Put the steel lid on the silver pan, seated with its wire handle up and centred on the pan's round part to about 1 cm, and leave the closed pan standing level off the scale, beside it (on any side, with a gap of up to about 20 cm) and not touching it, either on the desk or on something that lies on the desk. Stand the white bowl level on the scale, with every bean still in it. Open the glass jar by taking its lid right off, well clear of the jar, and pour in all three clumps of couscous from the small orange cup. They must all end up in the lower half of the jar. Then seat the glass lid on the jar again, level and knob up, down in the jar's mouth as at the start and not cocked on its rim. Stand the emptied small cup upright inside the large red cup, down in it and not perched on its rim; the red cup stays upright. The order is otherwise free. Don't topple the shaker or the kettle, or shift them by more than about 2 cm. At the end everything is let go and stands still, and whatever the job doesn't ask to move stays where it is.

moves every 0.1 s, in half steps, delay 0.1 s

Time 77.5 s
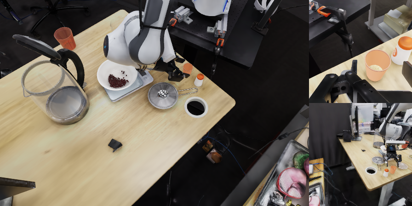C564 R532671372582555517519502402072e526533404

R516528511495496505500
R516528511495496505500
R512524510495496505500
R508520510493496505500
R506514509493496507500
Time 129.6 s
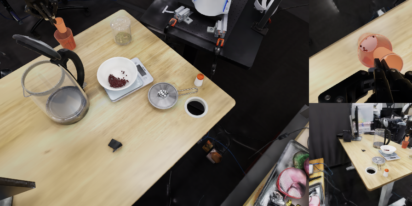C564 R396647412513599503597487520004e498541433

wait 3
R498524498
R498544498
R496566497
R491582496
R487570494
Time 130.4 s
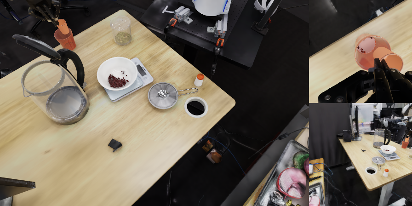C564 R397652412514599503597486520004e497542433

R485566495
R483560495
R481554495
R481546493
R481542493
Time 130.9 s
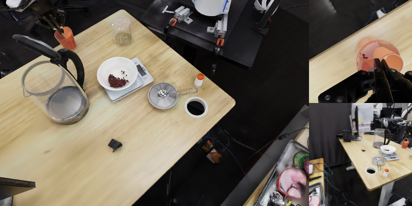C564 R398661412514599504597485520004e496546432

R481538493
R479536494
R479536494
R479536494
R479536494
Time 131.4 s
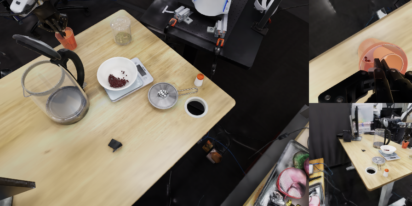C564 R398665412514599504597485520004e495548432

R477532494
R477526494
R477520492
R477516492
R477516492
